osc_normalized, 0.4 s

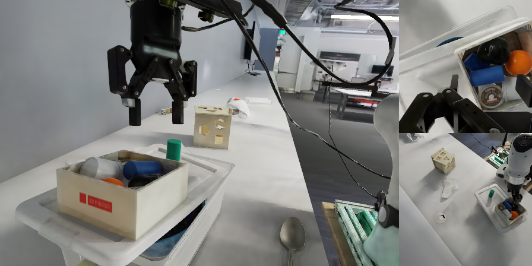R 507 271 242, -14 20 -97, 52 85 9, 73. Camera 354 611 341, 24 -93 -29, -96 -27 7

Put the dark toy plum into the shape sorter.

[-0.049, 0.146, -0.054, -0.133, -0.128, 0.276, -0.66]
